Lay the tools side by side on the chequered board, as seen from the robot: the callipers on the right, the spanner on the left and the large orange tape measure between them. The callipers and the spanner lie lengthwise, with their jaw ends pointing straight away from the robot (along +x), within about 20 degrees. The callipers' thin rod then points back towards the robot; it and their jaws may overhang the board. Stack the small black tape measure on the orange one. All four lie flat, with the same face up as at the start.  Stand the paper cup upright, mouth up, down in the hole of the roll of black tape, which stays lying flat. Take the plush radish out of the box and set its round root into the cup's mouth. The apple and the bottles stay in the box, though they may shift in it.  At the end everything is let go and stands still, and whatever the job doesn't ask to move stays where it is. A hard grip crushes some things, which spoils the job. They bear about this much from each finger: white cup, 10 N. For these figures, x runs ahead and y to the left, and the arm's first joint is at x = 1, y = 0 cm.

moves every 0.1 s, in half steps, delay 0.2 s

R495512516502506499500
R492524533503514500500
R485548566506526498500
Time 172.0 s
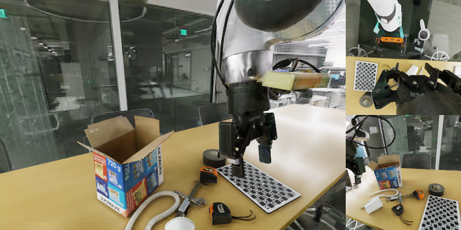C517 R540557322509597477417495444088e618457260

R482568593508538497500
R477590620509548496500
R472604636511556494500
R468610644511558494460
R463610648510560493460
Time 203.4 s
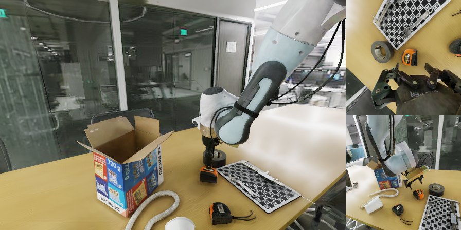C517 R540610417507596528473528408088e588472329

R497508520502490499500
R496506515502490499500
R500506513500492497500
R500508510500494497500
R500508507
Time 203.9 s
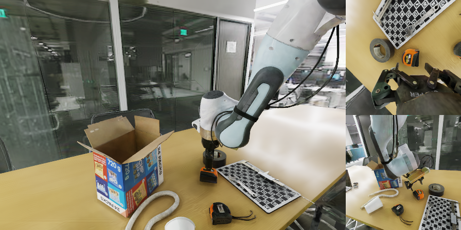C517 R540613419506596528477529407088e587474332

R501506504
hold
hold
hold
hold
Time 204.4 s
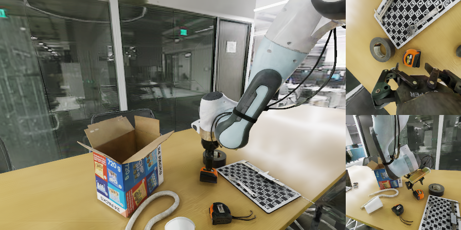C517 R540614420507596528479529407088e586475333

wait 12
R501522502
R504546505
R502572506
R499592506
R496588511495502504500
R493576520491502504500
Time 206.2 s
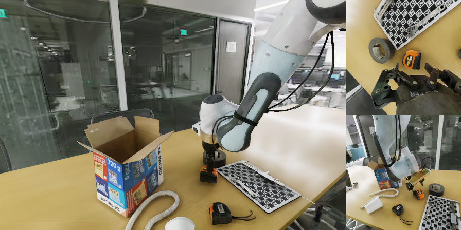C517 R542620419507596529480529407088e585478335

R493558528478502507500
R493546530466502511500
R498538527455500514500
R497534522451500514500
R492530516464498512500
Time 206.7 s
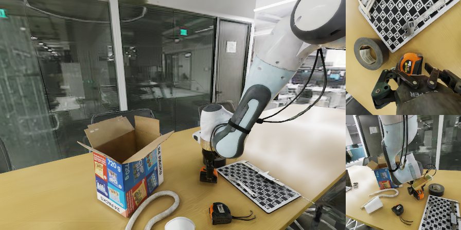C517 R542629421506598518479519404088e586484342

R486524511477498510500
R482520503485498506500
R482516499489500506500
R486510498491500504500
R492508499492500503500
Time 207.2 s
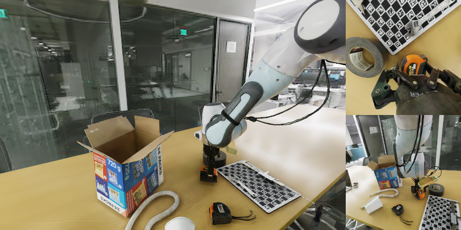C517 R542632423502600503478504402088e593490349

R496506501494500502500
R498506501
R498504501
hold
hold
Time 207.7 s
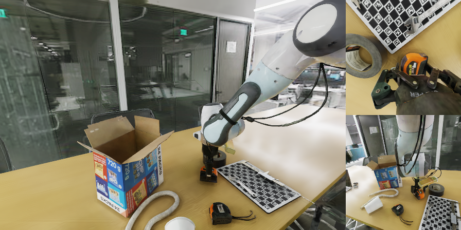C517 R541633423500600500478500402088e594492350

hold
hold
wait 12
R502498499500500500460
R502498499500500500460
R502498499500500500460
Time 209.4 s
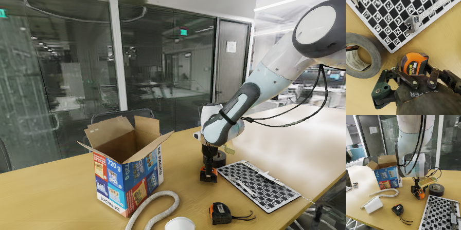C517 R541633423500600500478500402087e594493350

R502498499500500500460
R502498499500500500460
R502498499500500500460
hold
hold
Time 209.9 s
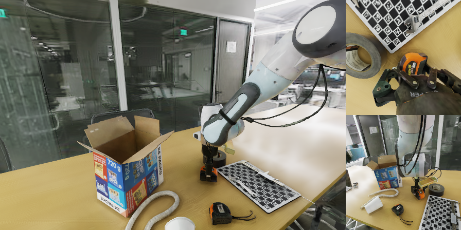C517 R541633423500600499478499402080e594491349

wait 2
R502474499
R502450499
R515412496500494500490
R528380494501488502490
R576396481501470502490
R622424469501454502490
R658464457500442500490
R671492452500438500490
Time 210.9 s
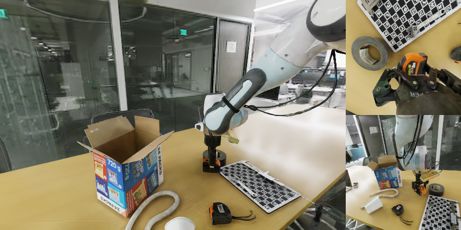C517 R546620423500600500486500401080e598484345

R665502454502434503490
R657504460504432505490
R630514467506438505490
R608522477508446504490
R558536491508464504490
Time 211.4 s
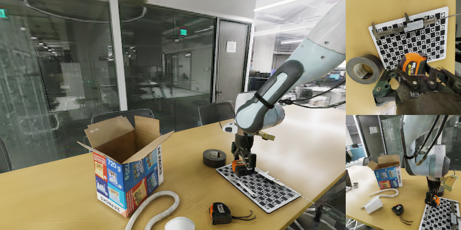C517 R579620414501600496524496403080e612476338

R520546503508478504490
R491544514508486504490
R480544523508492504490
R480532527508494504490
R483520530508496504490
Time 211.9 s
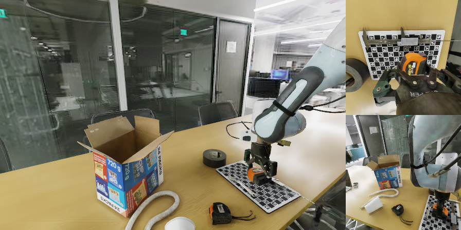C517 R592628409501600496541496409080e618477337

R485510534510498503490
R488504534510498503490
R488504534510498503490
R487504532508498501490
R489504528507498502490
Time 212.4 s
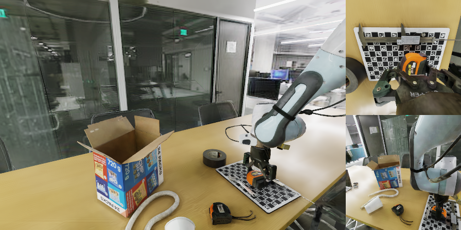C517 R591630409501600497542497409080e619479339

R492506519
R494506512
R498504504
hold
hold
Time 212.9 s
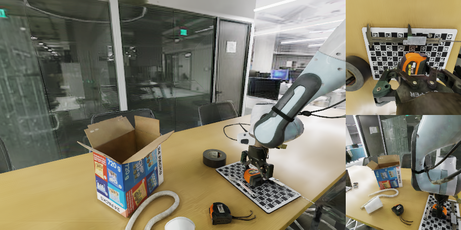C517 R589631413500600500543500410080e619480340

R500496497
R500496497
R500496497
R500496497
R500496497
R500496497
R500496497
R500496497
R500496497
R500496497
R500496497
R500496497
R500496497
R500498497499500498514
R502498496499500498508
R502498496499500498508
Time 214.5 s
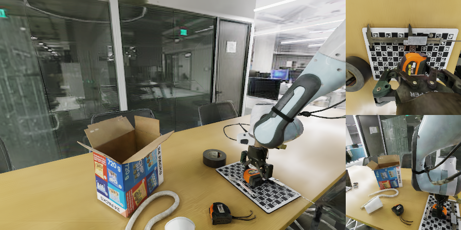C517 R589630413499600500543500409080e619480340

R501500494
R501506492
R501510492
R501510494
R500508497
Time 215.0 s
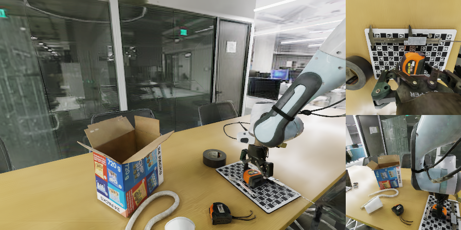C517 R589629413500600501543501410088e619479339

R500508500
R501506502
R500506503
R500482503
R500458503
R495414496498502501500
R488374491
